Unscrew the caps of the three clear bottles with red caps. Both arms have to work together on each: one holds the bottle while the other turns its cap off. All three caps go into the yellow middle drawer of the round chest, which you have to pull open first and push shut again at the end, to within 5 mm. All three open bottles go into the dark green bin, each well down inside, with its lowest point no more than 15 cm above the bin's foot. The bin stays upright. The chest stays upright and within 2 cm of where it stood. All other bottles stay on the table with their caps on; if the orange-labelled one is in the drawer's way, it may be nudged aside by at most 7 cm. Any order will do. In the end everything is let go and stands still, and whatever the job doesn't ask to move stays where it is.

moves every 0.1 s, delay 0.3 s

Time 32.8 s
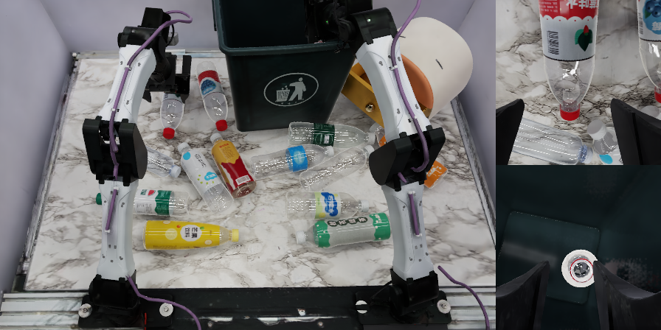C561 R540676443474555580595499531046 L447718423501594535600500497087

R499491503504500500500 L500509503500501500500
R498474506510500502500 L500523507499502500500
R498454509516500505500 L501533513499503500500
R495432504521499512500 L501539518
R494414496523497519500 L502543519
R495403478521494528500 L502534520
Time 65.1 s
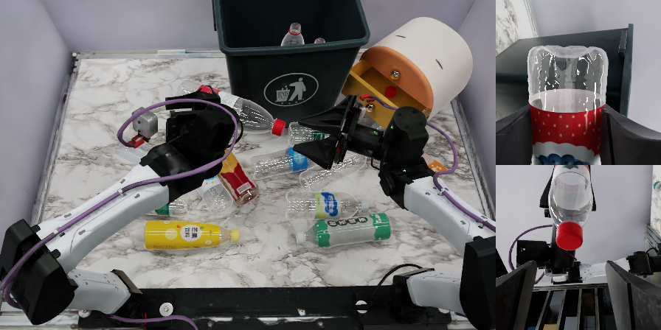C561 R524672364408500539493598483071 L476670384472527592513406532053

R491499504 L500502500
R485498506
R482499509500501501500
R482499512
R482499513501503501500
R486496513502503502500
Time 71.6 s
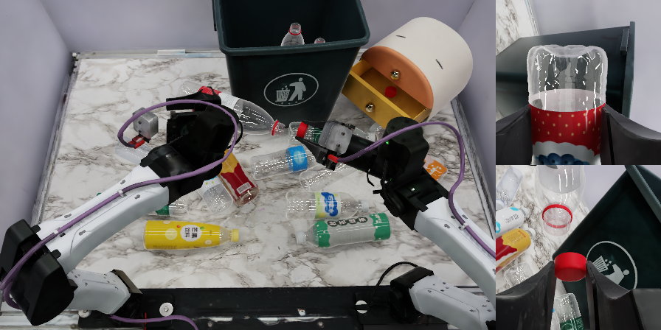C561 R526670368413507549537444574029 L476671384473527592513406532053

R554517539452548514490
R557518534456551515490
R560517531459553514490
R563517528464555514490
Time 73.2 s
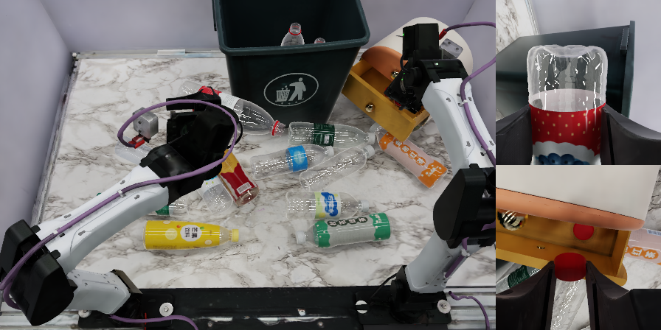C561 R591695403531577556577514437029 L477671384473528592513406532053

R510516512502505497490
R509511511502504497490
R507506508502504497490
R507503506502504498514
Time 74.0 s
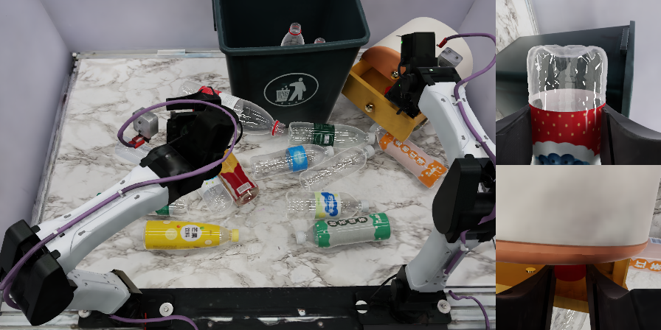C561 R594702406534576555573515434035 L477671384473528592513406532053

R504501503
R503500502
hold
hold
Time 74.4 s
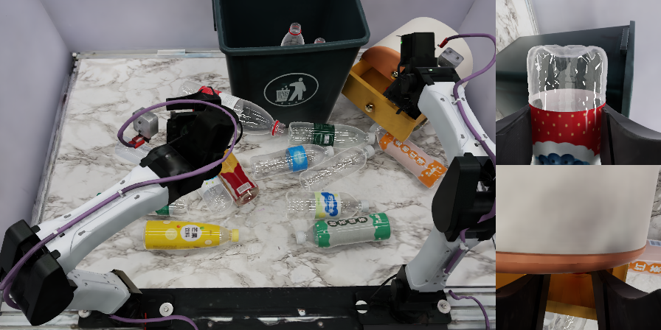C561 R595703406536575555572515432042 L477671384473528592513406532053

R498495498
R497490496
R495476492
R492462488
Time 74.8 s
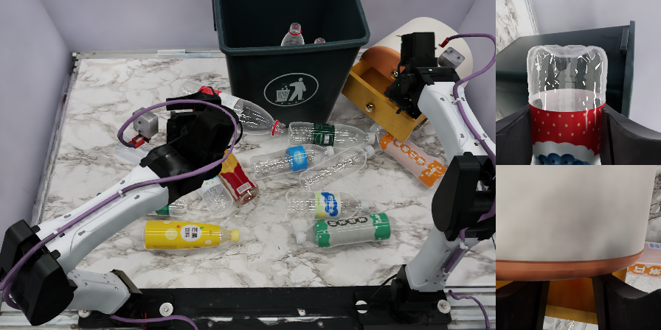C561 R595703407538575555571515431042 L477671384473528592513406532053

R482448478506502501500
R471441467511503503500
R454444450520505507500
R446446441527506511500
R445457437533507518523
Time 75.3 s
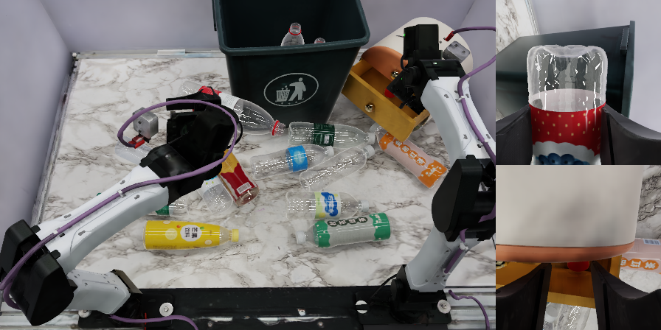C561 R594696405539574555570516430042 L477671384473528592513406532053

R446462446538508524523
R446468453541506534518
R444470457542504541500
R443471460540500549500
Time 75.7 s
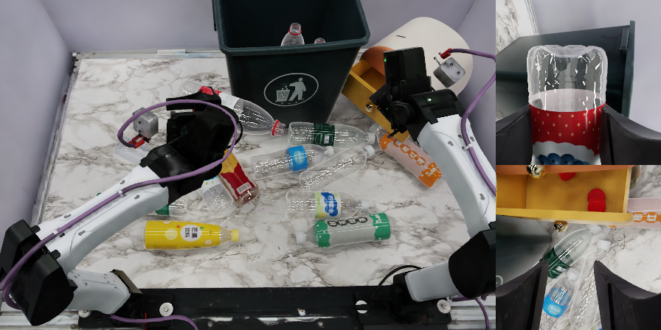C561 R577683387533562571566538435056 L477671384473528592513406532053

R441469462537497554500
R438469469531494556500
R434471473525492556500
R438474485517493545500
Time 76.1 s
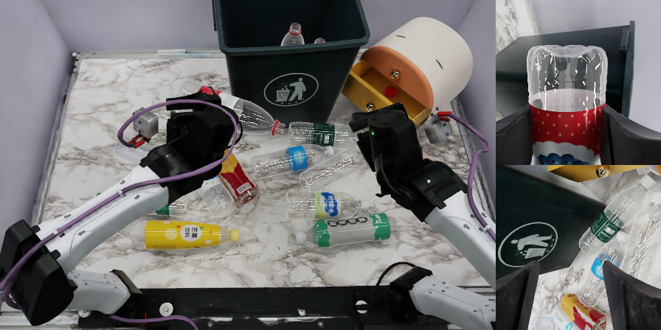C561 R559679371514541590546578457065 L477671384473528592513406532053

R444477494511495535500
R459478503507499523500
R468483506505500515500
R479484505504500509500
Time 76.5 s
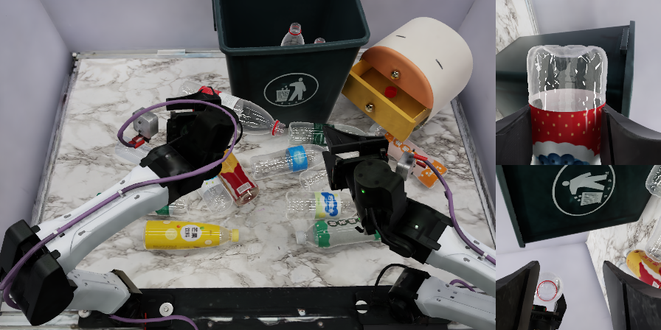C561 R539676363490522597509597479065 L477671384473528592513406532053

R484482504504500507500
R489480501503499505500
R491481499503499505500
R493483497503498504500
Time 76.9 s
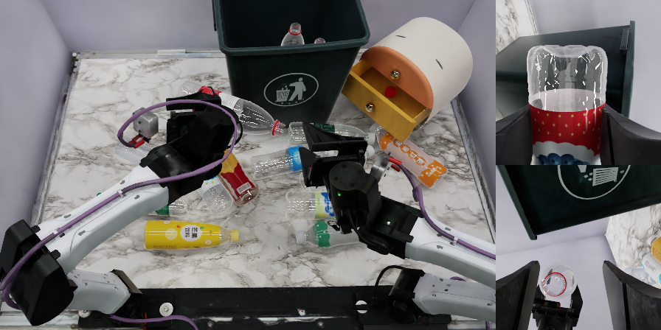C561 R529677365489519598498598481065 L477671384473528592513406532053

R494486497502498503500
R494488497502497502500
R494489497501497501500
R495490497501497501500
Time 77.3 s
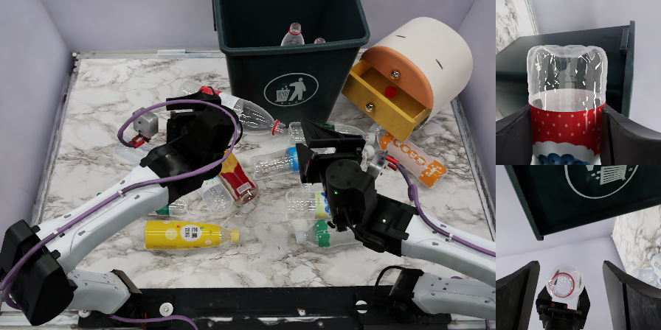C561 R528674366490517598495598483065 L477671384473528592513406532053

R496493498
R497499498
R498502498
R498502498
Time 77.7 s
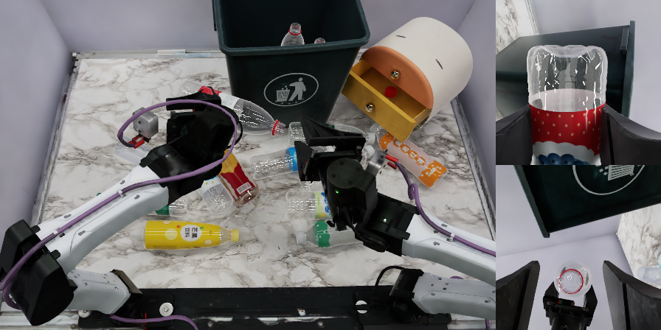C561 R527672366489515598493598484065 L477671384473528592513406532053

R499502499
hold
hold
hold
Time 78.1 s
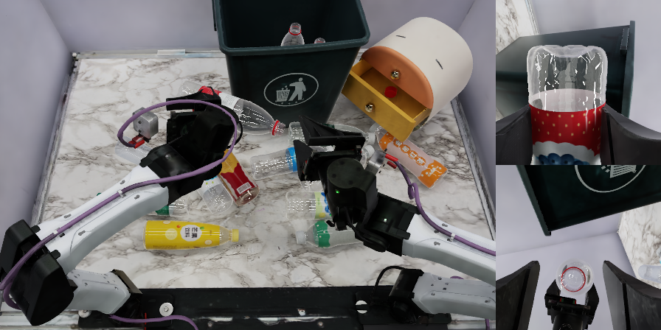C561 R527671365488515598493598484065 L477671384473528592513406532053

hold
hold
hold
hold
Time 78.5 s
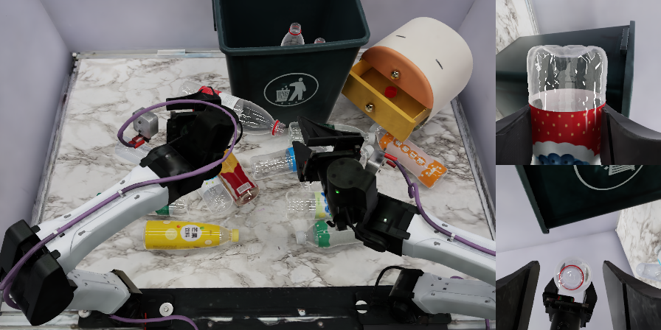C561 R526672365487515598494598484065 L477671384473528592513406532053

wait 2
R495500502501500502500
R490500503501498503500
R482499505502497505500
R475499508503496506500
R473498508503496507500
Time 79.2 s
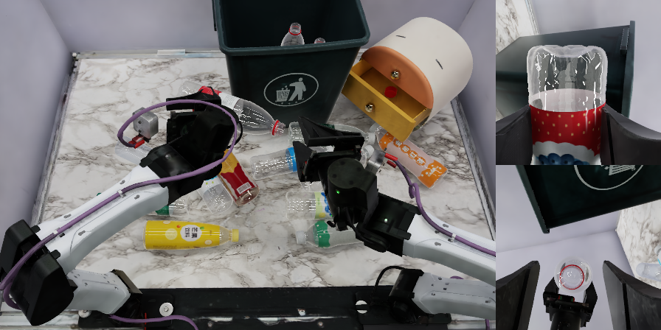C561 R526671365487515598493598484065 L477671384473528592513406532053

R474495507503496507500
R479491505503497507485
R483488503503497507485
R487487502503498506460
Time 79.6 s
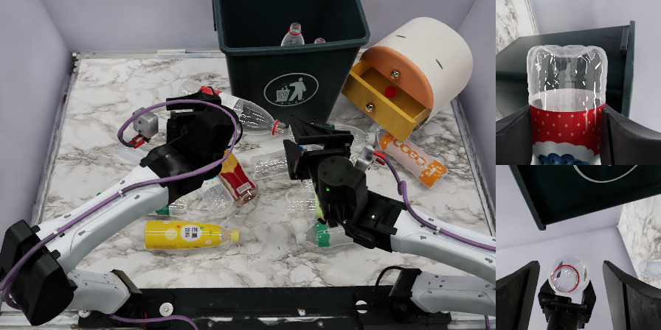C561 R521673367484515598492598484065 L477671384473528592513406532053

R491488500503498506460
R492490500502499505467
R493494500501499503486
R493494499501499503487
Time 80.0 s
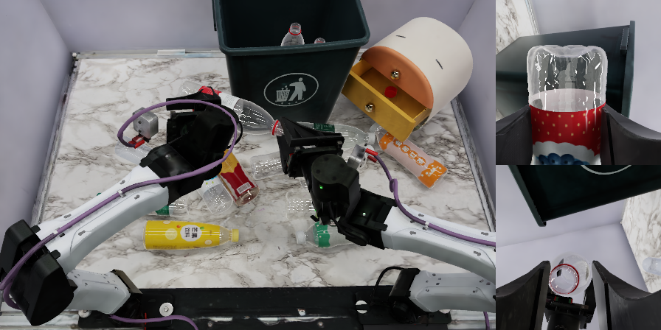C561 R518673369482513598490598485034 L476671384473528592514406532053

R493494499501499503487
R494494499501499503490 L502499500
R496495499501499503490 L503499499
R497495499501499503490 L503499499500500499536
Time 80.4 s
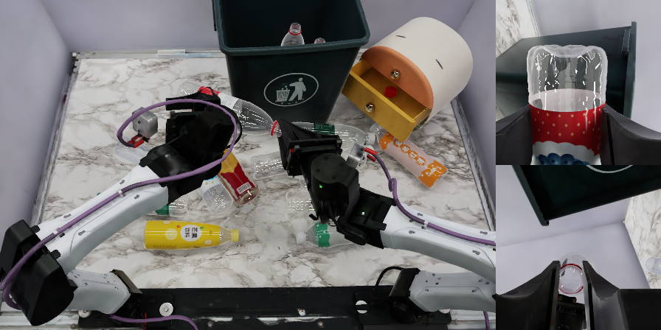C561 R518672369482512598489598486024 L476671384473528592514406532053

R498495499501499503490 L502499500500500499536
R499495499 L502500500500500499530
R502500502 L502500500
R504504502 L502500500
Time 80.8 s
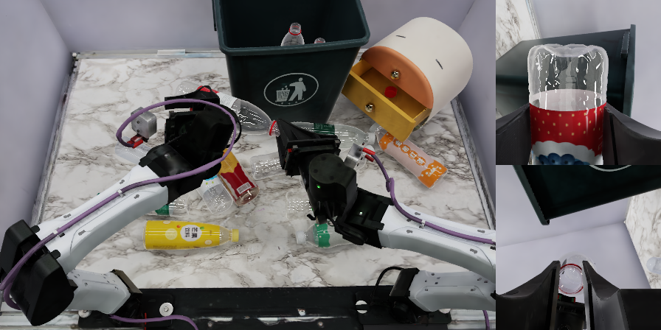C561 R516671369481511598488598486024 L475671384472528592514406532071

R504505502
R504505502
R504505502 L500504500
R503505501 L500505500
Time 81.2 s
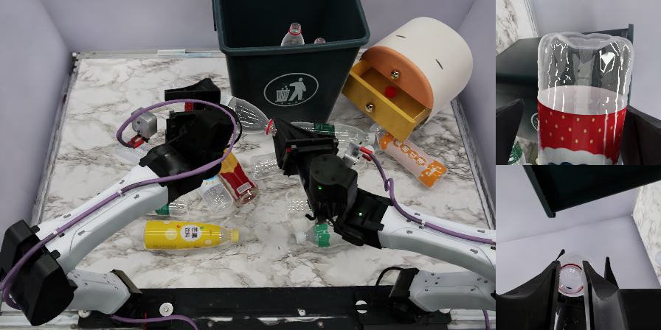C561 R515670368479510597485598487024 L476670384472527592512406531088

R504508505 L497502495
R506511509 L494500491
R510512520 L486493478
R511513529500499498490 L478485467
R512500534503497502490 L476488455497502504500
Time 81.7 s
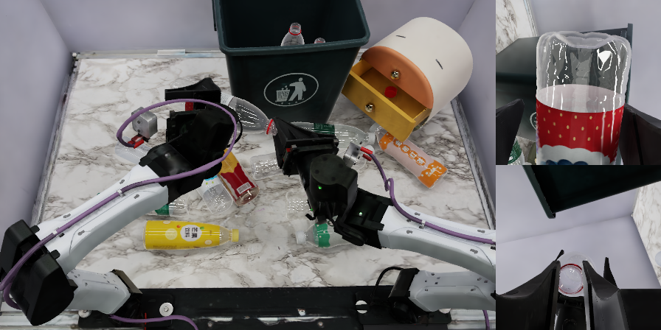C561 R516670369480510597485598487024 L476670384472528592512406532088

R509485532506493505490 L477497449494504508500
R503459527510486509490 L488524449485509519500
R500436524514482512490 L498545450478513528500
R505421531518483502490 L510565458473515536500
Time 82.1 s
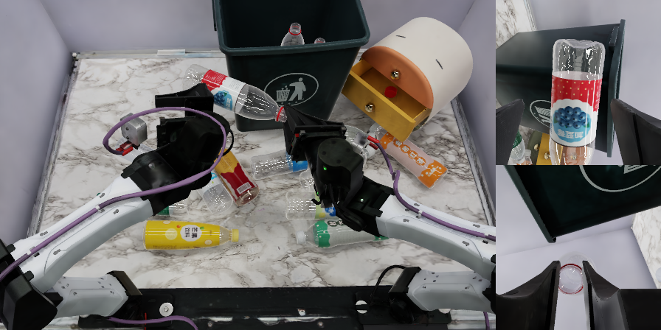C561 R521672378483511598484598487024 L474664375477528593512406531088

R510419536520486490490 L518573465471516540500
R518433545517493477490 L525576474471515541460
R522450549513498468490 L528576479472515540460
R523470554505501463490 L529572483474514537460
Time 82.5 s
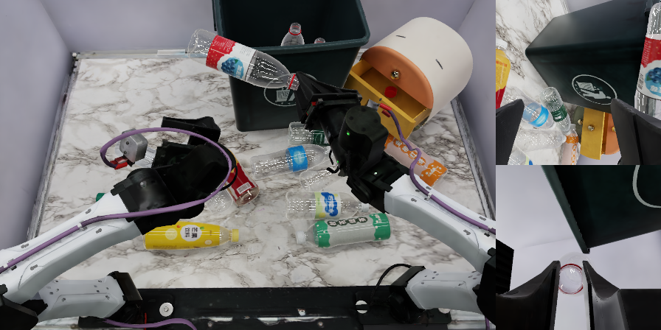C561 R527656390475499597477597495024 L477674361484540590537418543088

R525483558500503461490 L530569486476514536478
R521497558495502459490 L530565488478514533483
R517509555491500457490 L530563490480514532492
R509524548489496454490 L524553491483514527500
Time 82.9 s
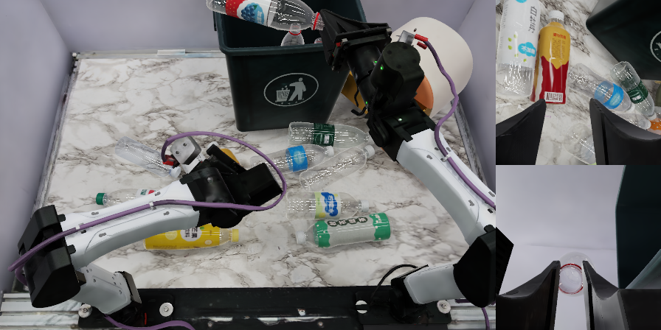C561 R538635408477490597499599510024 L488697355478556580569452553041

R503534542487493451490 L519544493485513524500
R497545533487489449490 L510529494489510518500
R493550527487485448490 L505518496492508513500
R487561518489479446490 L498509496495505510500
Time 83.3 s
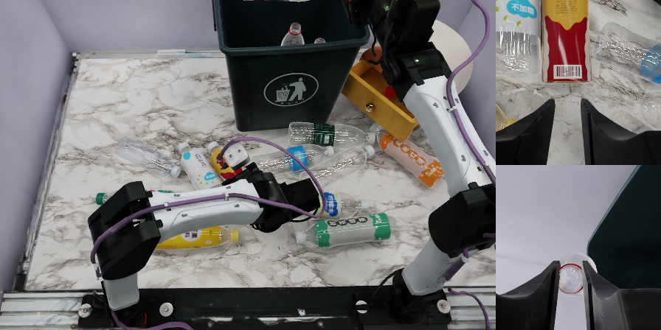C561 R545631427479502598535594506024 L500717353471563572585483550029

R481568512490473445490 L495503497497504507500
R475576503493467446490 L495501498498503506500
R470579498495462448490 L494501498498502506500
R466572491498461456490 L494501498498502505500
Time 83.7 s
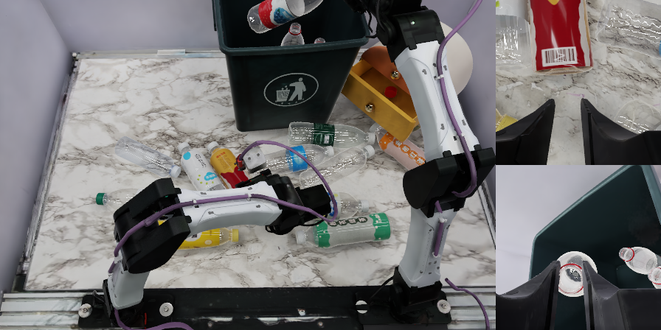C561 R544641438473521594572570505024 L504723353469565569589495545029

R465556489502461463490 L494501498499501505500
R468541488504466472490 L493501498499501505500
R472527490507471479490 L494501498499501504500
R474521492507477484490 L496501499
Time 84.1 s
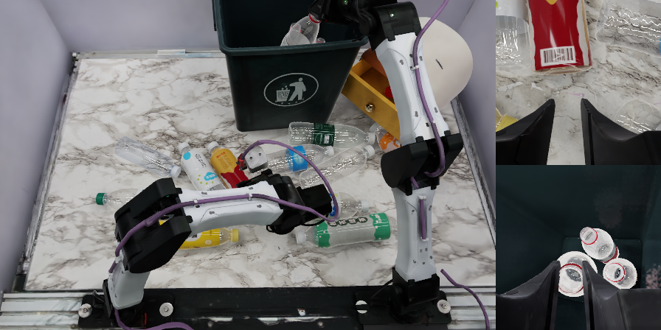C561 R537662440460542581590534527024 L504723353469566569590496544029

R474520493506480486490 L497500500
R477514494505484490490
R479509496505487492490
R485508498504490495490
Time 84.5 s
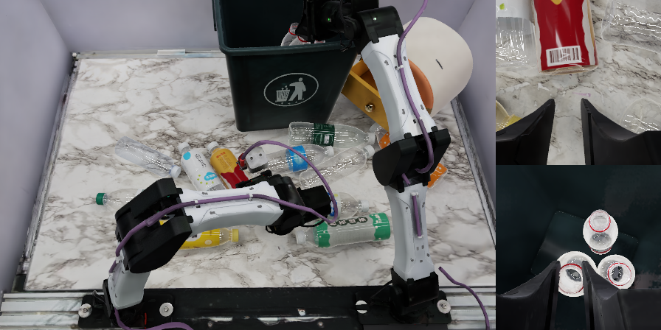C561 R530673438451551571586515549024 L503723352468565568590500543029

R489506499503493496490
R492503499502495498523
R492501499502496499523
R492501499501496499520
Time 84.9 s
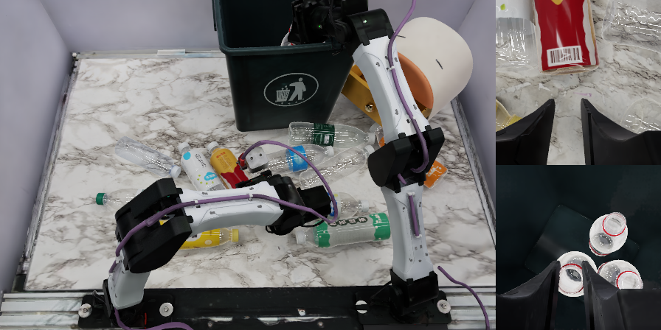C561 R526675437448552567581507558024 L503723352467565568590500543029

R492501499501496500500
R493501499501497500500
R495503498
R497502499
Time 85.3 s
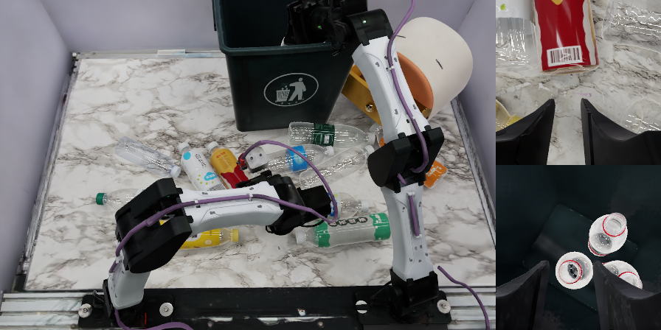C561 R526675437447552567581506559046 L503723352467565568590500543029

R499498499
R500495500
R501496500
R501492499
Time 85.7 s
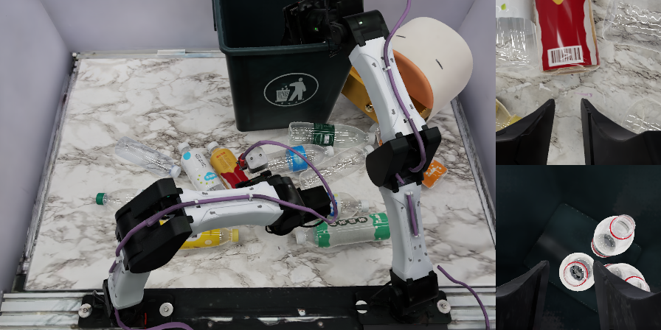C561 R524677437446553565579506561046 L502723352467565568590501543029

R501492499
R501492499
R501492499
R501493499
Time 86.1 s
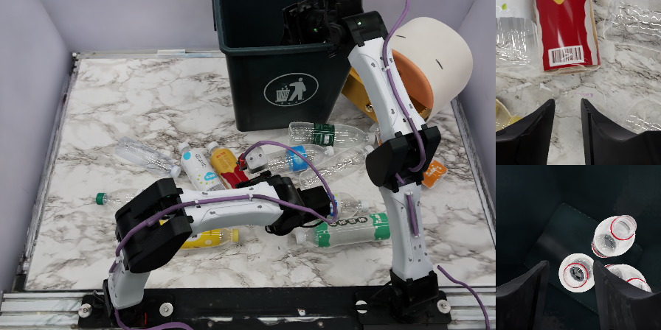C561 R524678437446553565579506561046 L502723352467565568590501543029

R501493499
R501493499
R501493499
R501493499
R501494499
R501496500
R501497500
hold
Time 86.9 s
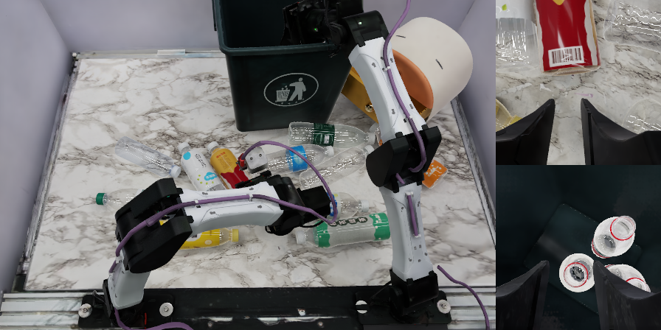C561 R524677437446553565579506561046 L502723352467565568590501543029

hold
hold
hold
hold
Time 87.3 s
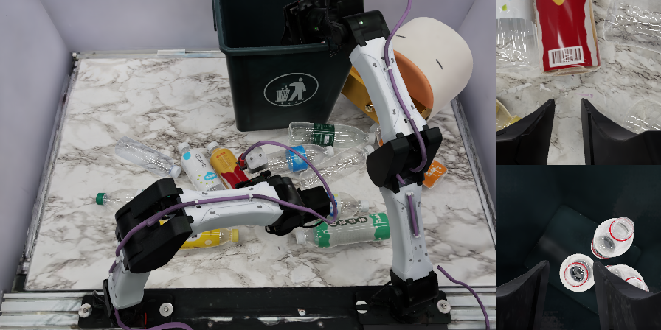C561 R524676437445552566579505561046 L502723352467565568590501543029

R501502500
R501502500
R500497502502500500500 L501506501
R500492503504499501500 L501511501
R499477506509500503500 L499524504
R498463509514500505500 L498535506
R500448503515505507500 L497536511
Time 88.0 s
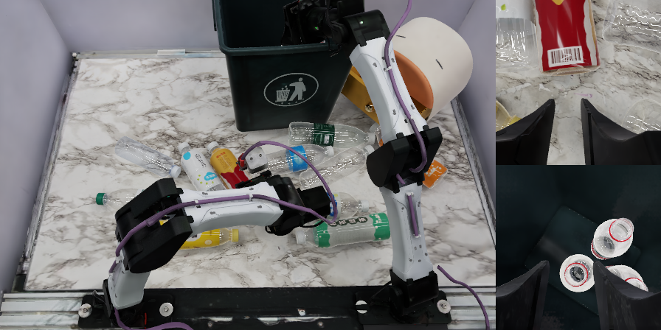C561 R524676437445551566579505561046 L502724352467565568590500543029

R503439497515510508500 L497532516
R508441479508518508500 L497521520
R511445465502524508500 L497513520
R518461448494531508500 L497509519
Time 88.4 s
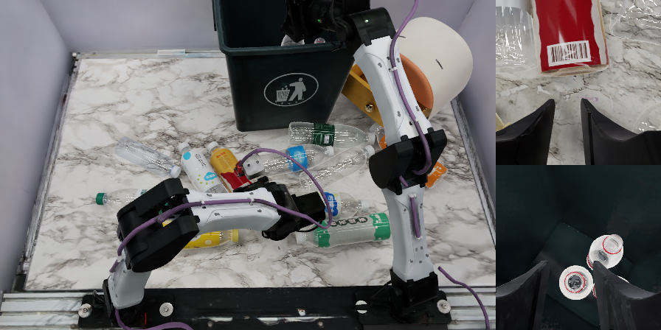C561 R524665438444541572580502561046 L501731352468565569590500543029

R526477439488537508500 L496507518
R535510436481542506500 L495506516
R541529440478546505500 L495505515
R543556452478549501500 L497505510
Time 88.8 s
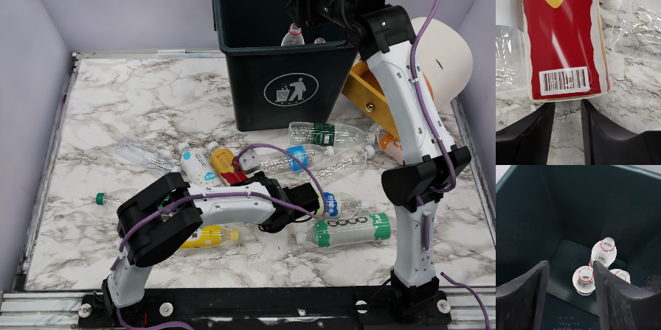C561 R526643424456531584589505545046 L499734358468565569590499544029

R544573463478551498500 L498504506
R545591476482552493500 L500504503
R547598485487553490500 L499504502
R548600492494551486500 L501502497
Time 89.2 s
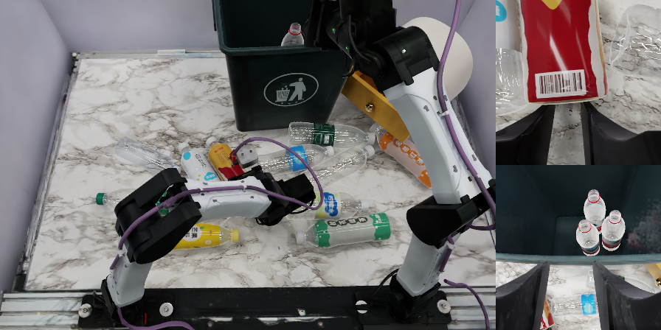C561 R535642403485542590598516509046 L498735361467565569590499543029

R548593497502549483500 L503499492
R547586502509544482500 L506486486
R545583507515540481500 L509473482
R543582513517534482500 L508450480
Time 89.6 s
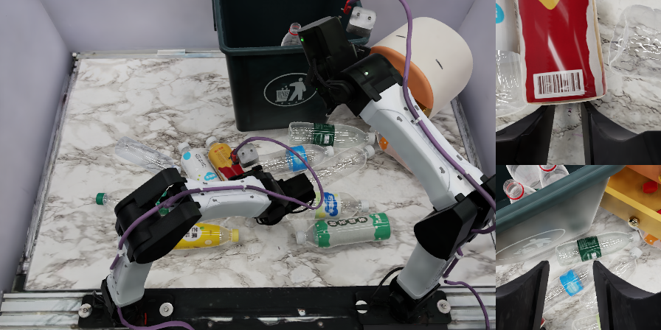C561 R545669396526555579593507464046 L498735362468565569590499543029

R543582516517529482500 L504431483499500497500
R541563518516522486500 L486422487496503496500
R540545519514518489500 L471421490493507496500
R533526518510512492500 L457436493491515497540
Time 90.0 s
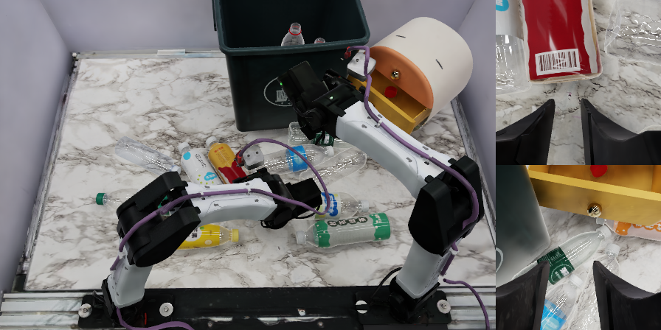C561 R556693395558543569577499436046 L501729357468565569591502541029

R526517516506508492500 L448452499489521500540
R520517509500504491500 L449475500490523503534
R517519504497503490500 L462487502492525503506
R514520500495503490500 L483495502495523502500
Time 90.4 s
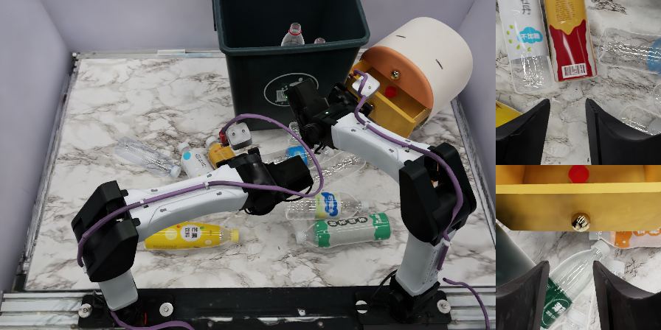C561 R565703401569531565566507426046 L493705356476567570593496536052

R513519497494503490500 L495499503497520501500
R512519495493503491500 L506499502498515499500
R513521493492504491500 L510500502498511498500
R513522492492504491500 L511500501498507497500
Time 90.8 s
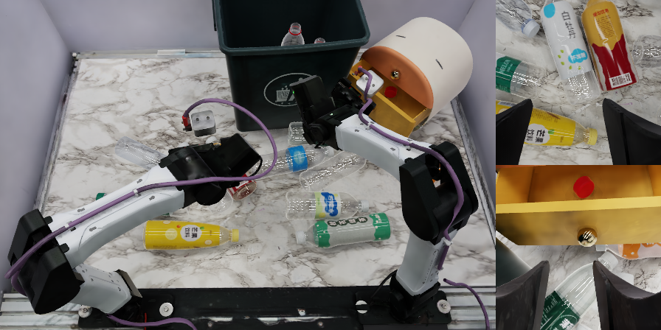C561 R567703404569528566566511426046 L476700357484570570598502521071

R513522492492504491500 L511500501498505496500
R511521492493503491500 L510500500498504495500
R509517493494502493500 L509500500498503495500
R505509495496501495500 L508500501499502496500
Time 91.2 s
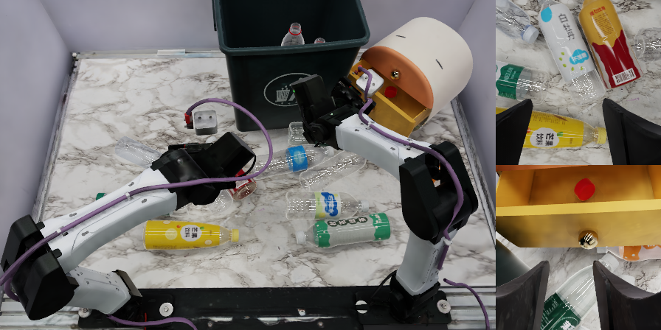C561 R568703405570528566566510425046 L476699357488570570599504513071

R502500499 L506499500499501497500
R500497500 L504499500
R499498501 L502499500
R499498501 L501498501
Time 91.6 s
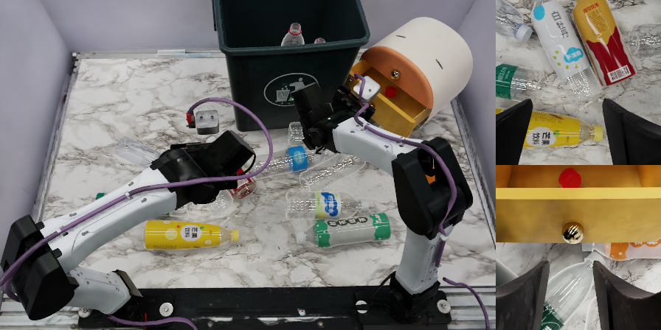C561 R570708403573527562565501424046 L477700357491571570599502511071

R499498501 L500498501
R499499501 L500498501
R499498501 L500498501
R499498501 L500498501
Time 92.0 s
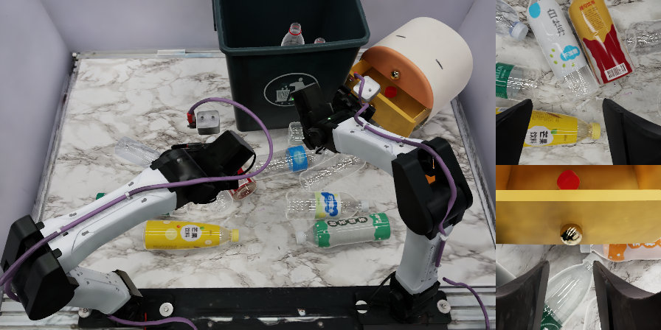C561 R570708403574526562564500424046 L478700357492572569599501510071

R499498501 L500498501
R499499501 L500498501
R499499501 L500498501
R499499501 L500498501
R499499501
R499499501
R499499501
R499499501
R499499501
R503499504
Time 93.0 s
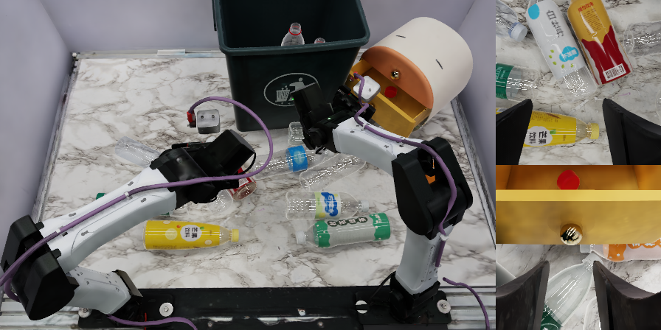C561 R570708403574526562564500424046 L478699357493572569599500510071

R506499507
R516499515
R524500521
R530502527
R531505529
R527507529498496500500
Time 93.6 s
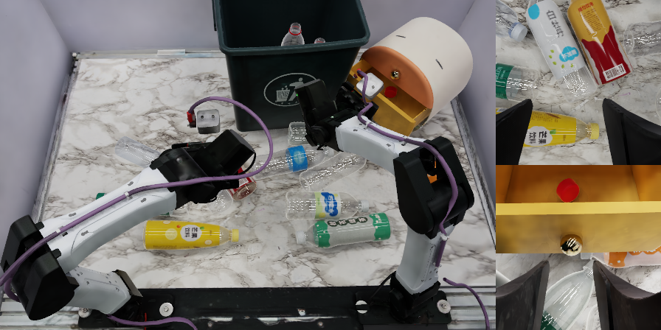C561 R573707405575525561563501423046 L478699357493572569599500510071

R524510528498496500500
R519511525498496500500
R515509523498496501500
R509505520499495501500
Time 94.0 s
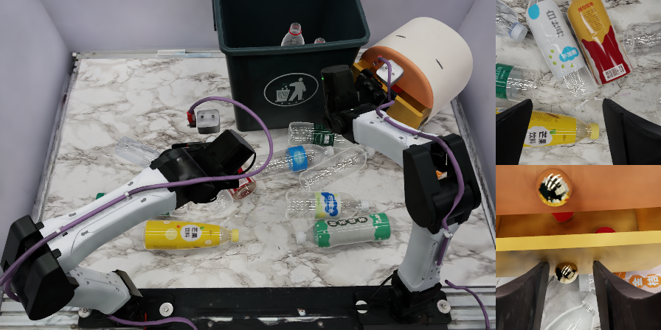C561 R585705412576525560562502421046 L478699357493572569599500510071

R506502519501496501500
R501501515501496501500
R500501512502497502500
R500501510502498502500
